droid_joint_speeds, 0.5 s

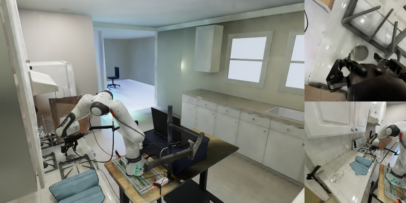R joints 1 26 -49 -124 29 137 -5, 377 -411 33, -1 0 -100, 88 48 -1, 89. Camera 604 1079 887, -57 -77 -28, -80 60 0

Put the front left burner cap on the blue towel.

[0.01, 0.00, -0.01, 0.00, 0.01, 0.00, -0.01, 0.00]
